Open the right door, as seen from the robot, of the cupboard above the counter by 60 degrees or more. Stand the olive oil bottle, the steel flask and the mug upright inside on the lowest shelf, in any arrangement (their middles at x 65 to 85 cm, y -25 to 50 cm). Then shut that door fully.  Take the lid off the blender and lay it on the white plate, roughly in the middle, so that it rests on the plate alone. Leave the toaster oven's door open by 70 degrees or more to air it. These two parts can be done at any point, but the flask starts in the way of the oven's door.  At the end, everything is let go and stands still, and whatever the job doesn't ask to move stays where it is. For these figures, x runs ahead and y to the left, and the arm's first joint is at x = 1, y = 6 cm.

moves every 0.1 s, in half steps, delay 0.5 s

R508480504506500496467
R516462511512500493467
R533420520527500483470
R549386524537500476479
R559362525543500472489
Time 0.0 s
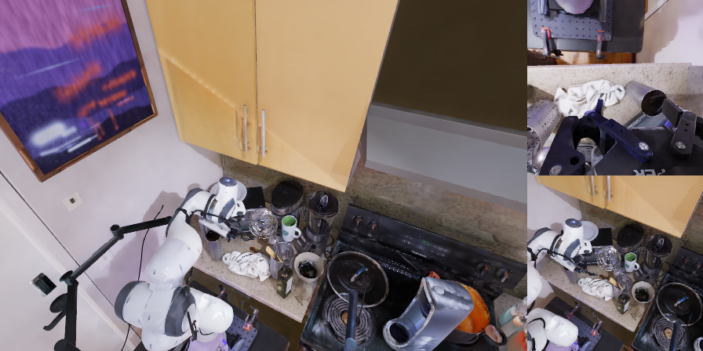C541 R451764443483599497414487549083e428687330

R563352523547500470500
R565352521547500468500
R567356521545500468500
R567358523546500466500
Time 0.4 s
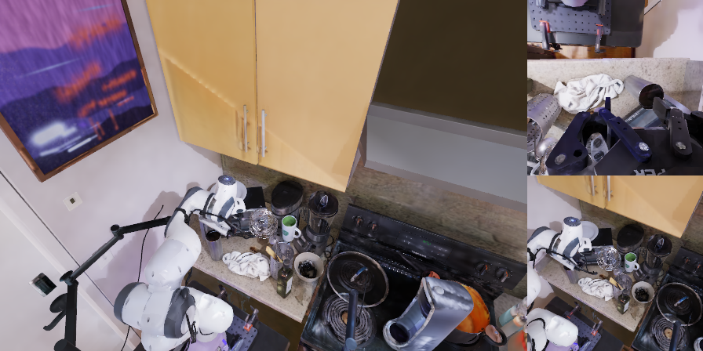C541 R453759446486599503413487548057e427688329

R569360525545500468500
R569360525543500468500
R569360525543500468500
R567358525544500466500
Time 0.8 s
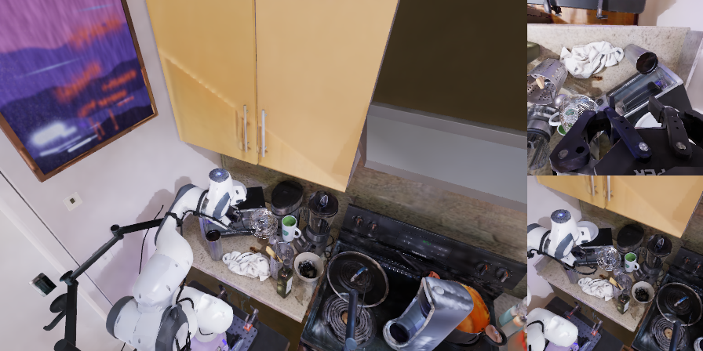C541 R462735451501596529412487546050e423693320

R567358525542500466500
R567360525542502466500
R567360525541502468500
R567360525541502468500
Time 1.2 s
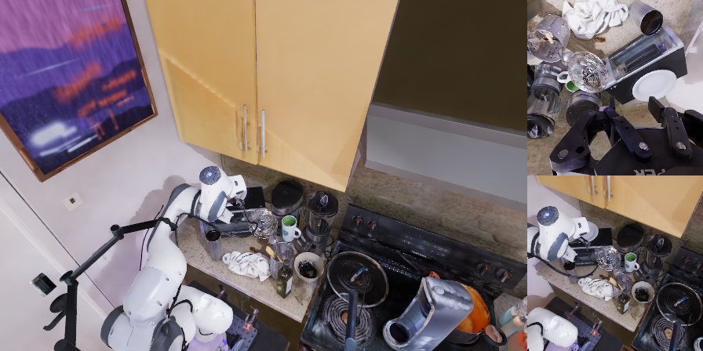C541 R469717456513586549411489544050e421697316

R567360525541502468500
R567358527542502466500
R567358531540502466500
R565364533539502468500
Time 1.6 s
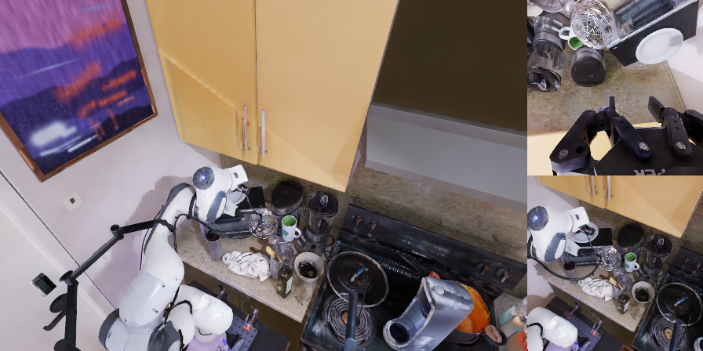C541 R478696461525569567410492543050e419698315

R564370535537502470500
R549412526525502477500
R533450518513500485500
R518476511502500490500
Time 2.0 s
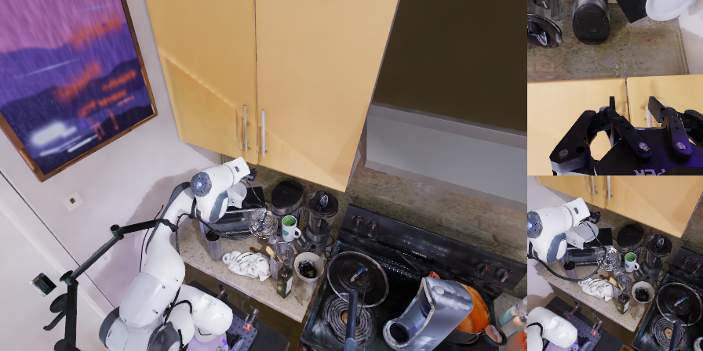C541 R486674465535547581409494542050e419697316

R510486506500500492500
R506490502498500494500
R506492502498500494500
R506494502
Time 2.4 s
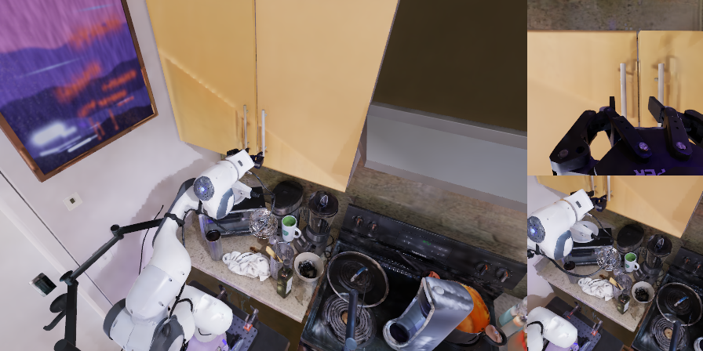C541 R493658468540526588409497542050e421695319

R506496502
R504498502
hold
hold
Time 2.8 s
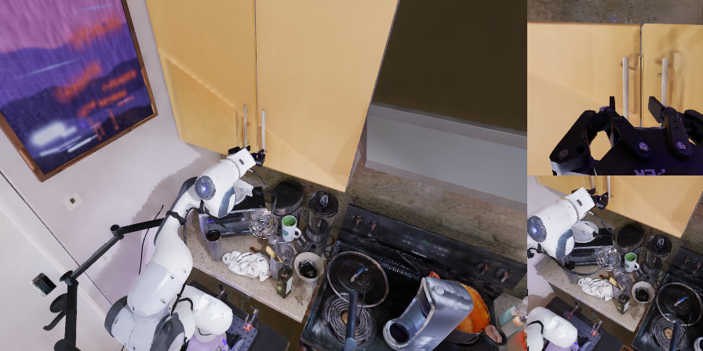C541 R494656469541525588409498542050e422694320

hold
hold
hold
R502502508
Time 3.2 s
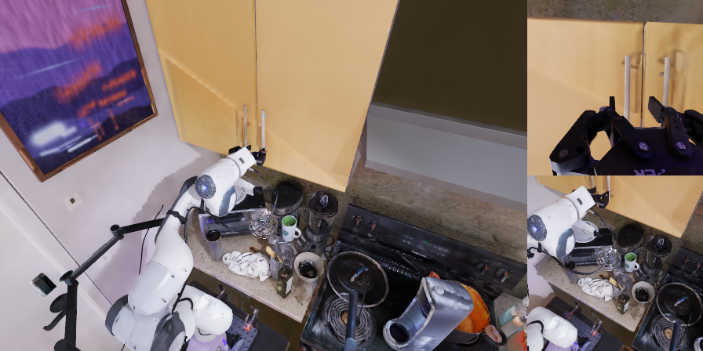C541 R495655469541524588409500542050e422693320

R505504518
R514508539
R521510557
R527512571
R530512579
R529510575
R525506569
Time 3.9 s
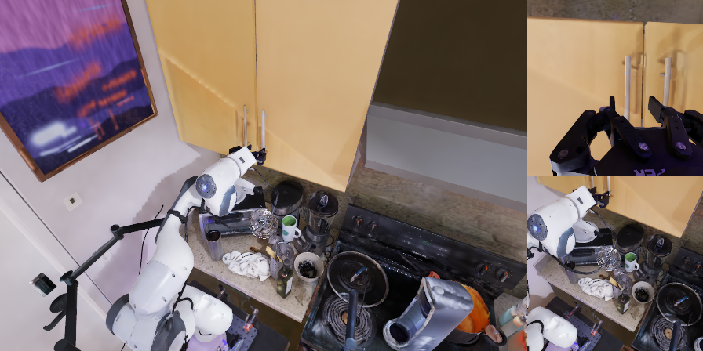C541 R495656470541525588409500542050e423693322

R516500547502500500460
R507496526502500500460
R499494512502500500460
R496494502502500500463
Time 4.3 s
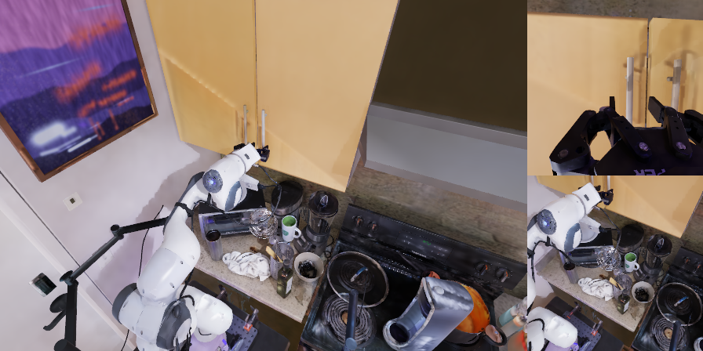C541 R499658479541525588409500542050e426689328

R496494500500500500472
R496496500500500500481
R498498498500500500488
R498498498500500500488
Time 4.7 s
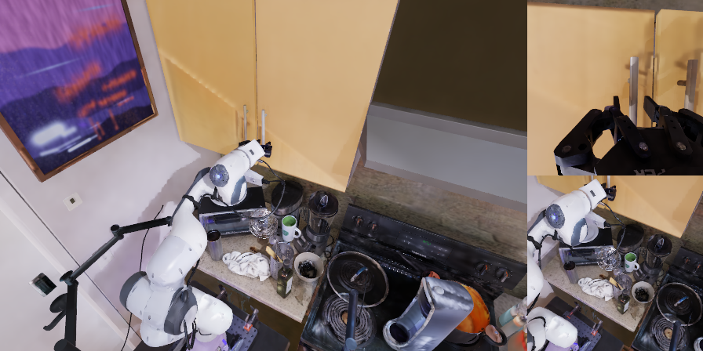C541 R502659486541525588409500542033e429686334

R498498498500500500488
hold
hold
hold
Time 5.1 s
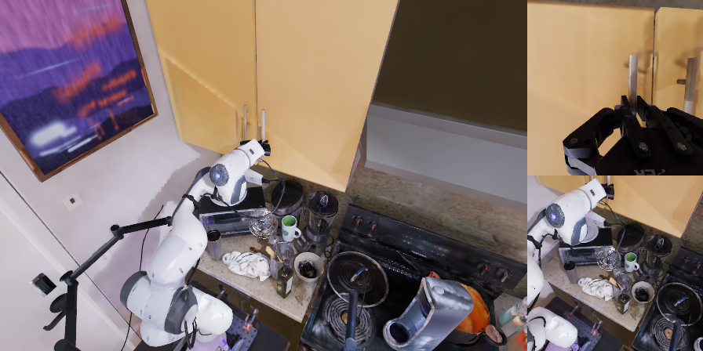C541 R502659487541524588409500542013e429686333

hold
R491498478500498500490
R484498457500494500490
R475498429500488500490
R468498404500484500490
R463498388502480500490
R468498376504480500490
R472498373504480500490
R476498375504480500490
R484498377506480500490
R489498379506480500490
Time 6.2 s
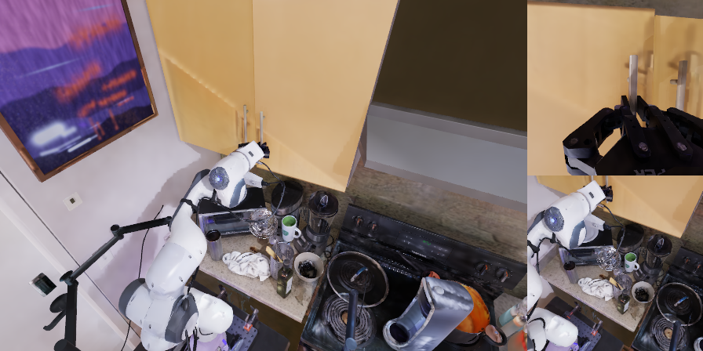C541 R499659481537526589408501538013e430688327

R493498384506480500490
R499498384506480500490
R505498386506478500490
R509498388506478500490
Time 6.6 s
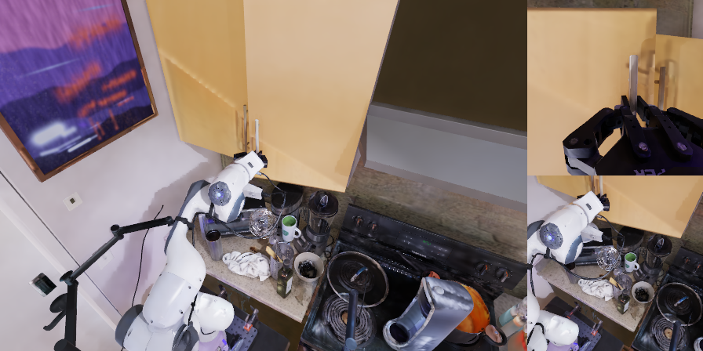C541 R495659463528527592404501529013e432698312

R515498391506478500490
R519498393506480500490
R523498395506480500490
R527498399506480500490
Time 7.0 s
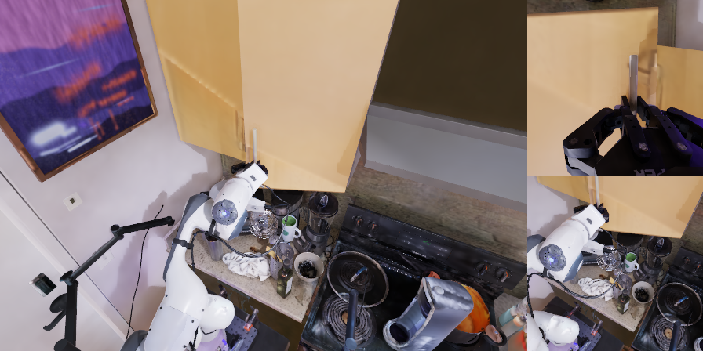C541 R494659450521527594402501521013e435706301

R532498401504480500490
R534498405504478500490
R538498410504478500490
R542498414504478500490
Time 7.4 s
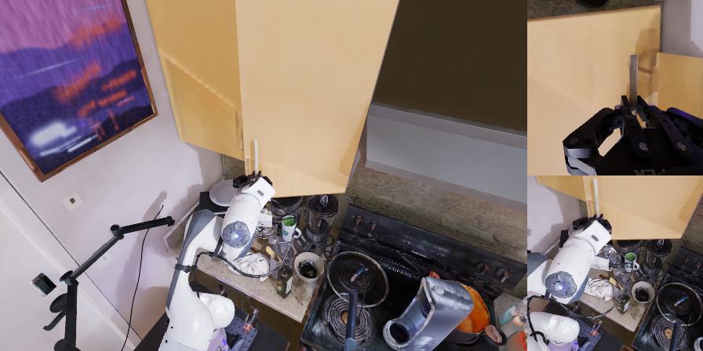C541 R495659434512526596401500512012e438717293

R544498416502478500490
R548498418502478498490
R552500420502478498490
R554500422502478498490
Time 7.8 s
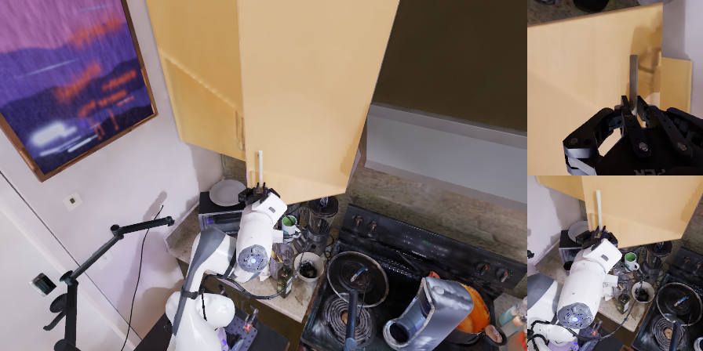C541 R499659419504525597400500504012e442725288

R559500425502478498490
R563500427500478498490
R565500429500480498490
R569500431500480498490
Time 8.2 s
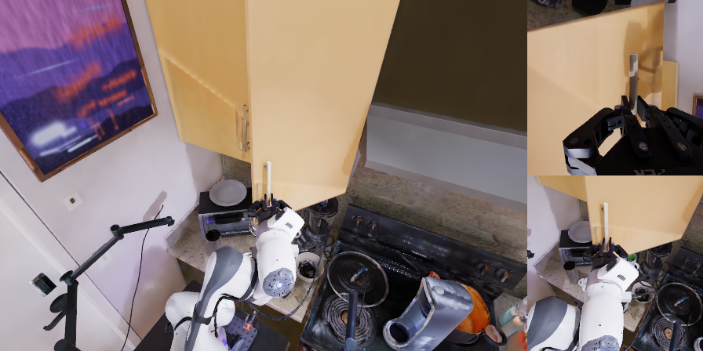C541 R505659405495525597400499495012e447730286

R573500433500480498490
R575500437498480498490
R579500442498480498490e578472538
R578500447496480498490
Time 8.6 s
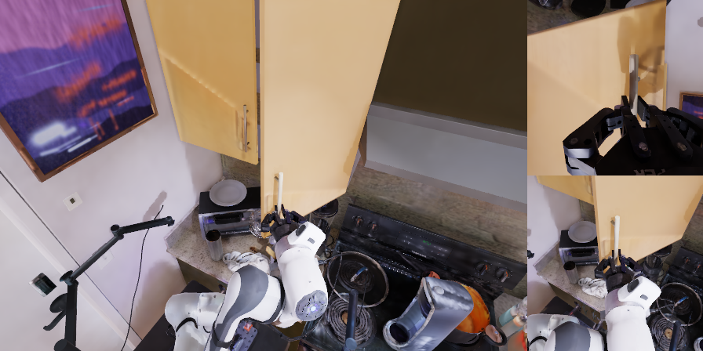C541 R513659393486524596401499485012e454732286

R572502455494482498490
R562502465494486498490
R553502474494490496490
R545502482494492496490
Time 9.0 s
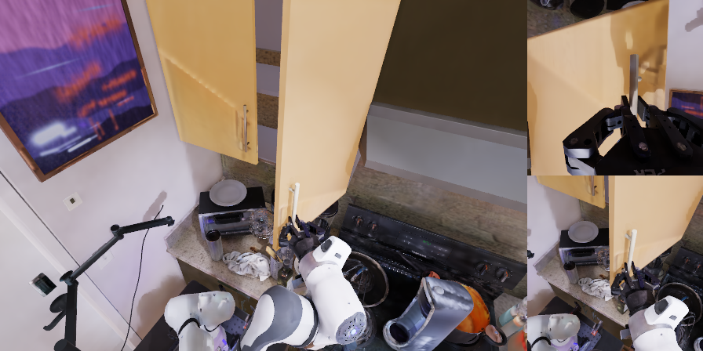C541 R523659382477522595403499476012e464732288

R539502486494494496490
R533502489494494496490
R528502491494496496490
R526502493494496496490
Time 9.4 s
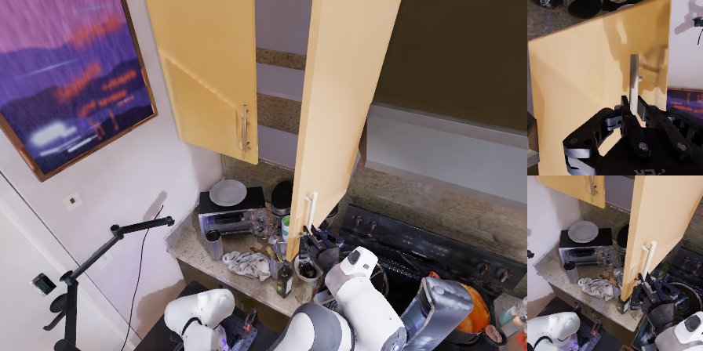C541 R534659374468521592405499467012e475730293

R524502495494496496490
R522502495494496496490
R520502497494498496490
R514502499494498496522
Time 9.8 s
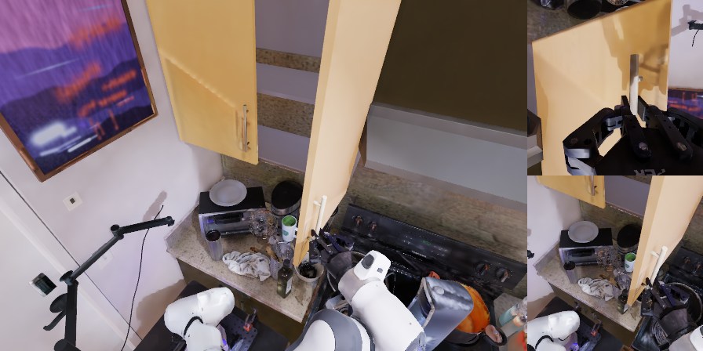C541 R538659371465521591407499464012e480728297

R510502502494500496522
R506502504494500496522
R506502510494500498513
R503504516494500498500
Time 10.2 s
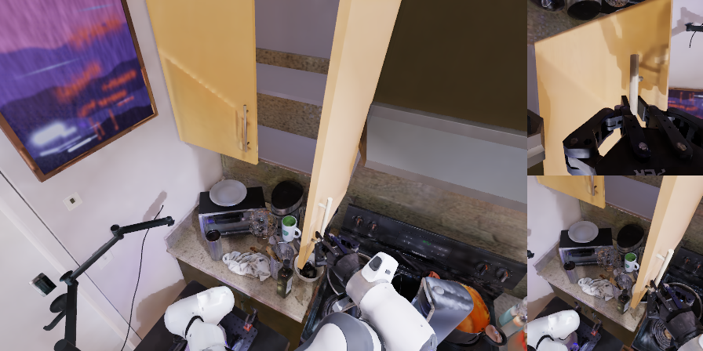C541 R540659370464521591407499463012e482727299

R503504520494500498500
R503504520
R503504514
R504502506
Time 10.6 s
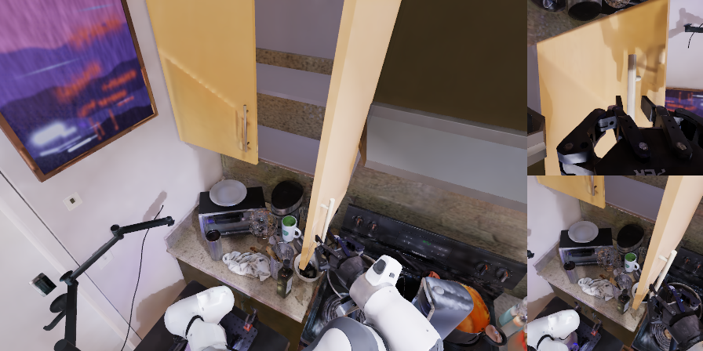C541 R541658368464521591407500463032e483726300

hold
R502500496
hold
hold
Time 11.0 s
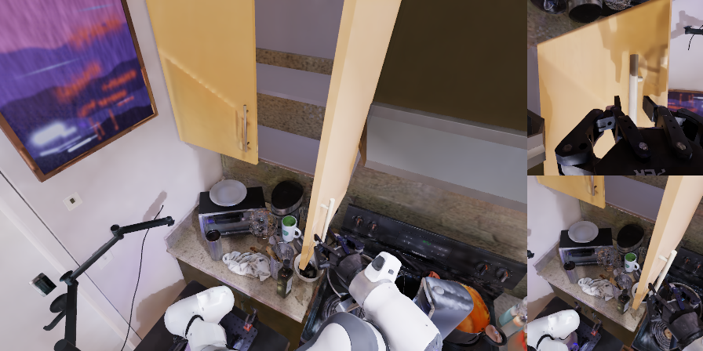C541 R542659370464524590407500463035e483725301

hold
hold
hold
hold
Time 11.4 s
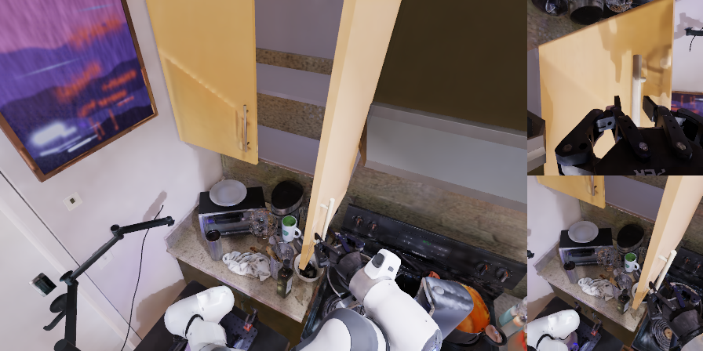C541 R542659370464525590407500463035e483724302

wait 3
R507494478
R514490457
R513504435
R509520424500502500500
R505524440
R490544452496506500540
R478562463496506498540
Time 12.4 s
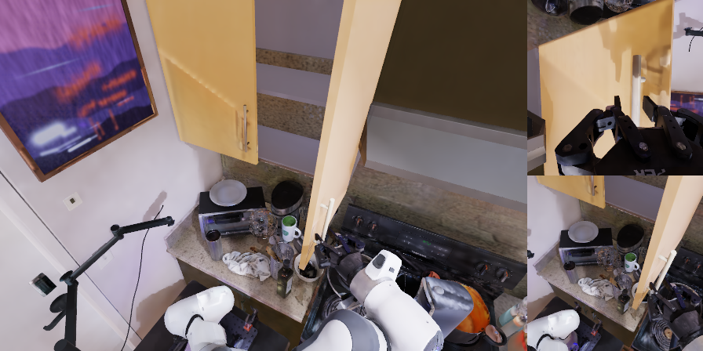C541 R542659368463524590407500462035e484724302

R465580468494506498540
R465572476496506498537
R459578484498506498528
R458580494500506498519
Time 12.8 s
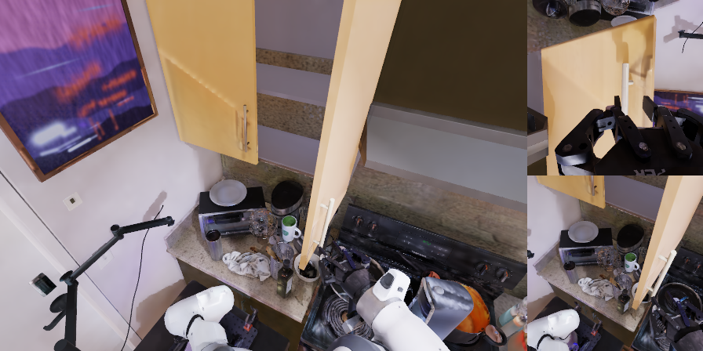C541 R543661358463523590407500462037e484726301

R454590498500506498511
R462570504
R459572512e416548454
R457576520e408542458
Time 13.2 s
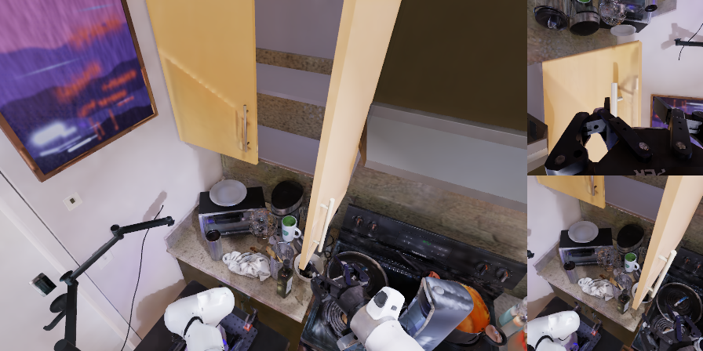C541 R540670353465526590407499464068e479731295

R453586524500506500500
R459562522
R455560528
R454562536506502500500e403520478
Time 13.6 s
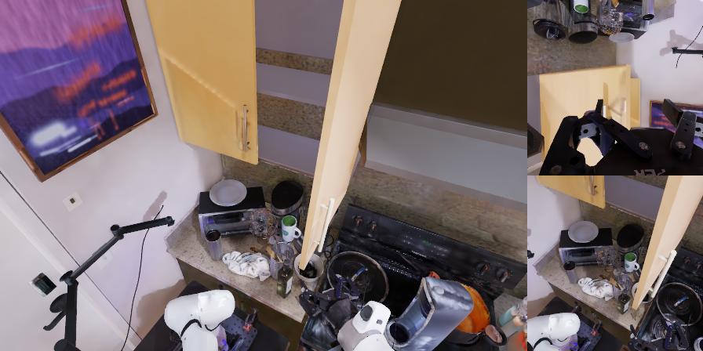C541 R535680350466527590406499465083e470738288

R452574544508500500500e395516481
R460560536508502502500
R464564538506504502500
R466566545506504502500e408498496
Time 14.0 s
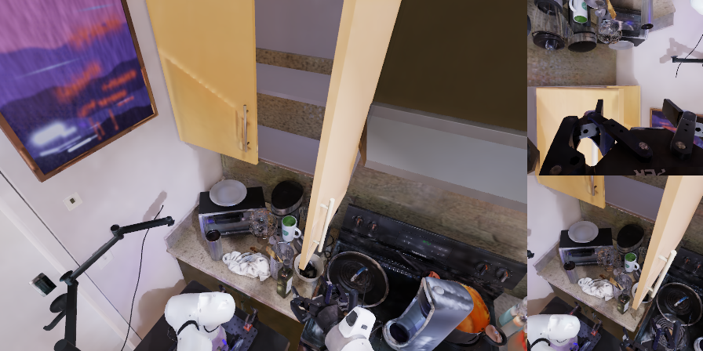C541 R531692352468530590406499467083e460743284

R464574550508502502500e408496498
R472556543508502504500
R480560545508502504500
R486564547508504504500e434480507
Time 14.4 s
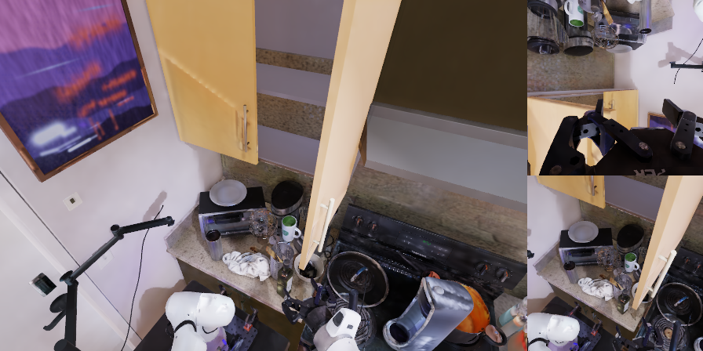C541 R526702355467530590406500466083e450745281

R487574555508502504500e438478509
R492558544506502504500
R498560546506504504500
R504562548508504504500e463468510
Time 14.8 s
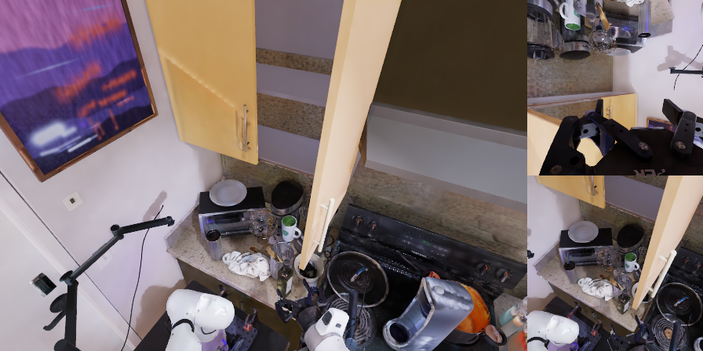C541 R521713360466529590406500465083e440746281

R505574556508502504500e469470511
R504560544506502504500
R508560546506502506500
R514562549508502506500
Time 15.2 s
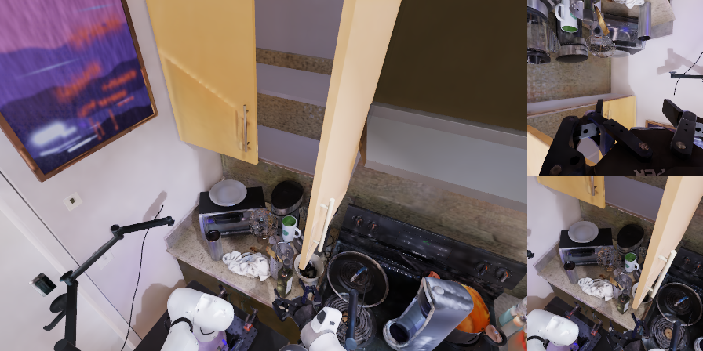C541 R520722365465527590407501463083e436746281

R518572555510502506500e500478504
R514560547508502504500e500478506
R516562549508502504500
R520564551506502504500
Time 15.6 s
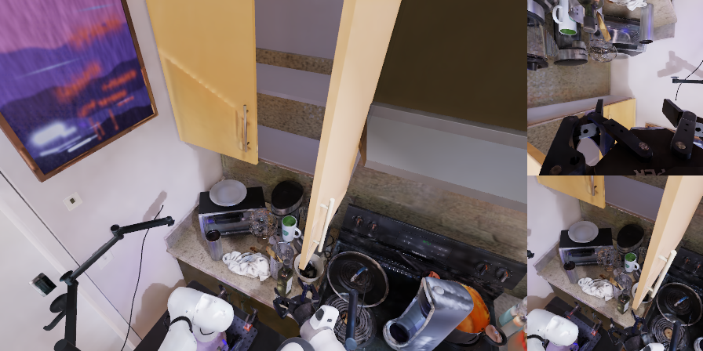C541 R520731371463524590408501462083e434745281

R522574555508500504500
R518562547506500504500
R518568549506500504500
R520572549504500502500
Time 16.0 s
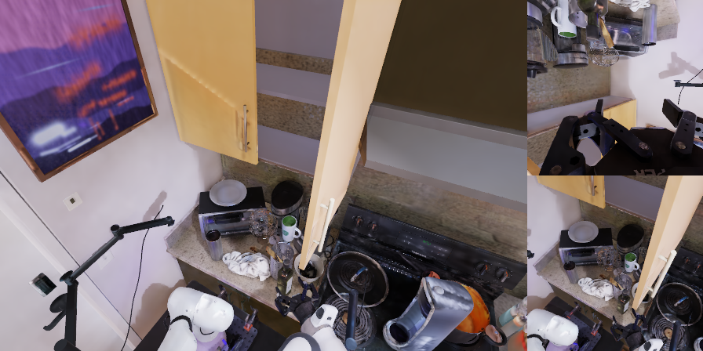C541 R522742378461521590408501460083e436744281

R522582551504500502500e542504500
R516568543e534500502
R518570545504500502500
R518572545504500502500
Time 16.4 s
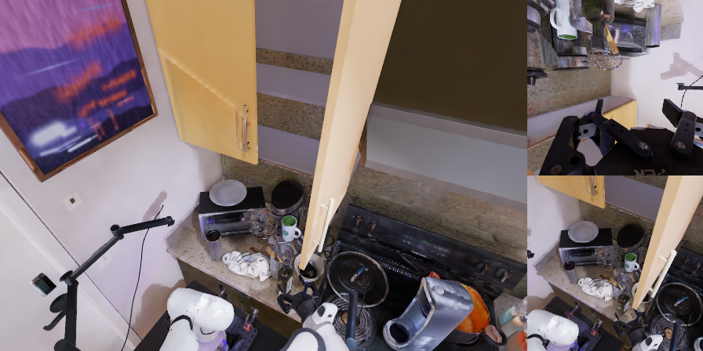C541 R524750384460517590409500459083e440744281

R518574545
R516568543504500502500
R514558537
R515548529e532504505
